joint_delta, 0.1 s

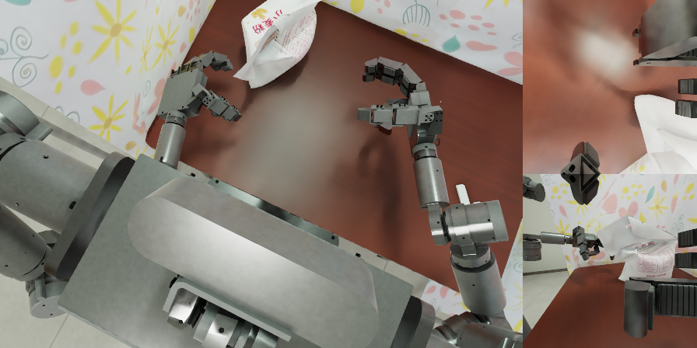R joints -92 81 -143 128 145 53 109, 407 -77 231, -22 97 -8, -73 -11 68, 123, tips -60 -29 152, -105 -172 146, -77 -188 143, -6 -90 63. L joints 114 105 -50 -96 104 55 -119, 322 228 112, 19 -71 -68, 67 60 -44, 124, tips -61 50 146, -93 189 127, -70 214 122, -11 105 33. Camera 64 3 932, 15 7 -99, 44 -90 0

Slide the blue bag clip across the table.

R494488503512494514491501t500500500i499499500r500500501 L500500500500500500500501t500500500i500500500m501499500r500500500
